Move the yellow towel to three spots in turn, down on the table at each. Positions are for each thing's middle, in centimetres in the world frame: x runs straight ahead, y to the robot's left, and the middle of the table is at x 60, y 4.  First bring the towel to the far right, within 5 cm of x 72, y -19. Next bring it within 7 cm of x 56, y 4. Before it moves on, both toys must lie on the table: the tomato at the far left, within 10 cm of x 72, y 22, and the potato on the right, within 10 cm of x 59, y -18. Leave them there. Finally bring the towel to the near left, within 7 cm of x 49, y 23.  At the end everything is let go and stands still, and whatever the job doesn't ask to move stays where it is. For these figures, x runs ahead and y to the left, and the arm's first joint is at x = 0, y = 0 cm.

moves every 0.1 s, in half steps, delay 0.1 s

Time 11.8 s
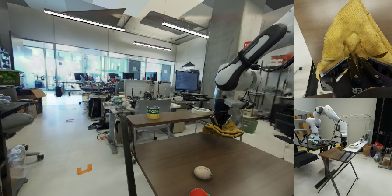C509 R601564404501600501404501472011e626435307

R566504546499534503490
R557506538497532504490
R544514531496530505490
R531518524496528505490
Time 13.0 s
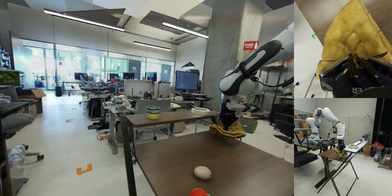C509 R618570416502600502400502498011e631446312

R495510498496504505490
R494504497496504505490
R494500497497504504490
R493498495496504505490
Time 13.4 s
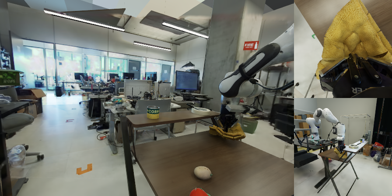C509 R618572416502600502400502499011e631447313

R493498495496504505490
R492498493496504505490
R494498494
R497498495
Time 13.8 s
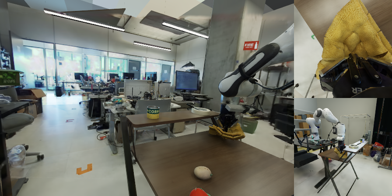C509 R618572416501600501400501500011e631448313

hold
hold
hold
hold
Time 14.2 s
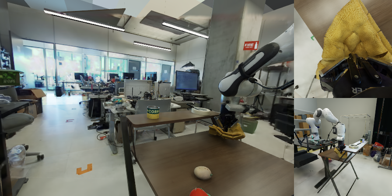C509 R618572416500600500400500501011e631448313

R497500499500500500540
R497500499500500500540
R497500499500500500540
R497500499500500500540
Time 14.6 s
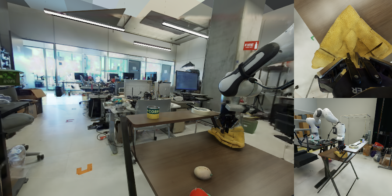C509 R618572416500600500400500501025e631448313

R497500499500500500540
R497500499500500500540
R500500500500500500540
R500500500500500500533
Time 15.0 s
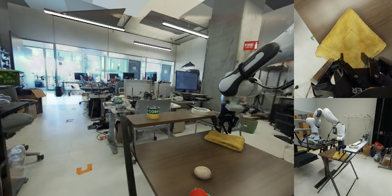C509 R618572416500600500400500501060e631448313

R500500500500500500524
R500500500500500500516
R500500500500500500507
hold
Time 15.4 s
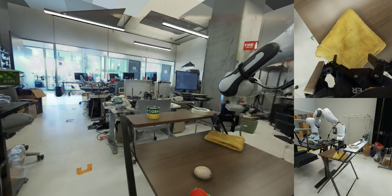C509 R617572416500600500400500501089e631448313

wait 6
R497472495
R493446490
R473426467500512500500
R455414442499524498500
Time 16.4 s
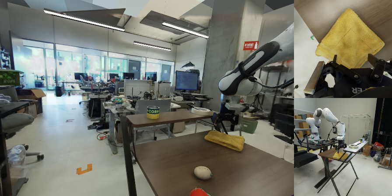C509 R617569417500600501400500501088e630446312

R441434416499534498500
R434456399496540497500
R452474408498536496500
R461486412502538495500
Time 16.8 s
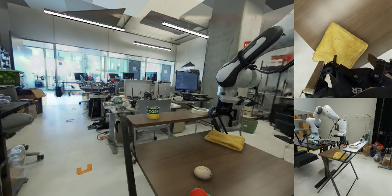C509 R606561409499600499401499516088e627437308

R466490416503540496500
R474490426504536495500
R470488423505536497495
R464486420505540497495
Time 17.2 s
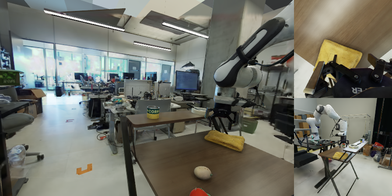C509 R598561399499600498406500533088e621431304

R470484428504536498500
R466484425504538498500
R463484422505540497500
R470484432505536497500
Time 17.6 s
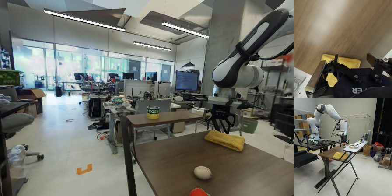C509 R590561390499600498413500549083e616427299

R466484428505536497500
R462484425505540497500
R471484434505536497500
R466484429505538497495
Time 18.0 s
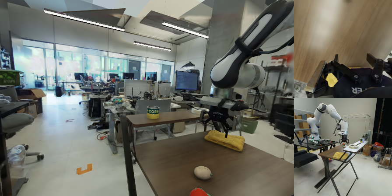C509 R582561381500600498423501564083e612423294

R463484427505540497495
R470484436506536499500
R466484432506538499500
R464484429506540499500
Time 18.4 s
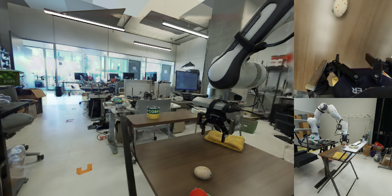C509 R574562372500600498435502576078e607421289

R471484438504536500500
R467484434504536500500
R464484433506540499500
R470484441506536499500
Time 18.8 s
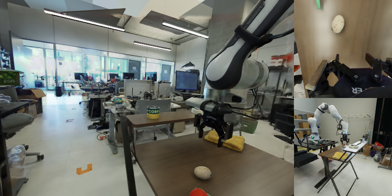C509 R566562363500600497450503586078e603419284

R469482439506536499500
R472482444506534499500
R477482449504532500500
R483484457505528502500
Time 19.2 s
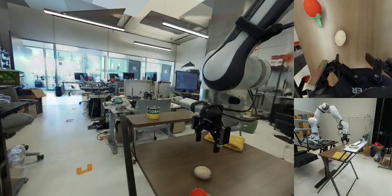C509 R558562354501600497465503594078e599417279

R490484465505524502500
R496484472507520501500
R499484478507516501500
R500484479505514502500
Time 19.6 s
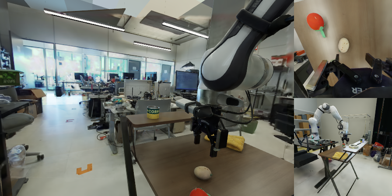C509 R554562349501600497475503597078e597417276

R501484481505514502500
R502482483504512500500
R502482483504512500500
R503482485504510500500
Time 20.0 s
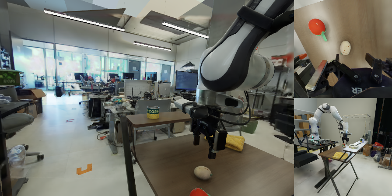C509 R552562347501600497480503598078e596417274

R507484487505508502500
R510484490505506502500
R514484492505506502500
R515484494505504502500
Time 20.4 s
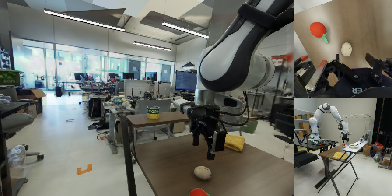C509 R551562346501600498482503598078e595417273

R514484497505504502500
R514484497505504502500
R511484494
R508488493
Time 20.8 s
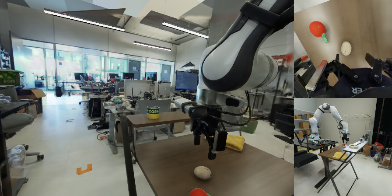C509 R552561346501600499483501599078e595416272

R503494496
R502498499
hold
R499504503
